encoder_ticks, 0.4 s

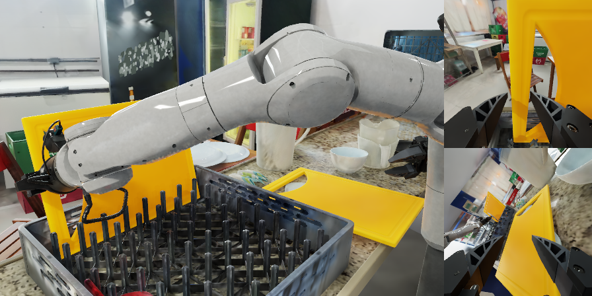R joints -33 31 -46 -141 91 -24 33, 181 -163 97, 72 66 -22, 24 -53 -81, 56. L joints 155 32 -102 -45 -130 -3 -32, 612 621 172, 90 0 -45, 0 -100 1, 54. Camera -83 866 460, 64 -71 -31, -74 -67 1
1668,2399,1527,443,3080,1769,2419,56,3811,2415,889,1533,569,2018,1688,54

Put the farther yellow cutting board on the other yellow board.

1770,2251,1655,429,3071,1863,2321,56,3890,2444,855,1595,539,2019,1674,2
